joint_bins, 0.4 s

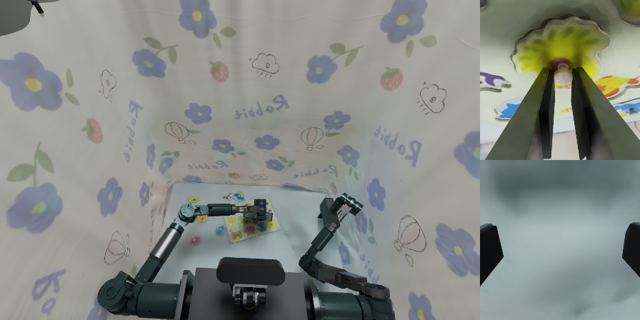R joints -68 105 121 -115 -27 127 48, 422 -405 77, -4 5 -100, -100 0 4, 80. L joints 5 110 21 -56 113 -70 -80, 492 -42 32, 47 6 -88, 8 99 11, 10. Camera -71 21 1251, 62 3 -79, 5 -100 0

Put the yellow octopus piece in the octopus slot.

128 128 128 128 128 128 128 255 129 130 128 132 128 128 130 0
